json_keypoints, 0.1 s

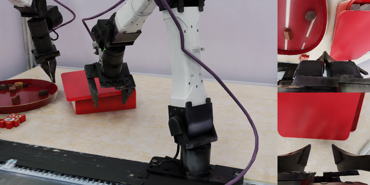R 275 -3 58, 44 32 -84, 58 -81 -1, 80. L 332 220 89, 20 -9 -98, 54 -82 19, 0. Camera -683 -397 435, 90 28 -32, 30 -95 0
{"right": {"points": [221.7, -41.9, 158.0, 245.7, 37.8, 58.0, 303.9, -44.0, 57.2]}, "left": {"points": [308.1, 230.9, 206.3, 337.5, 212.0, 91.0, 326.6, 228.4, 87.3]}}

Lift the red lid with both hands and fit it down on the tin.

{"right": {"points": [220.9, -45.5, 147.5, 248.5, 32.9, 47.6, 304.1, -50.1, 47.8]}, "left": {"points": [309.2, 226.1, 174.1, 337.5, 210.0, 58.2, 326.6, 226.5, 54.9]}}
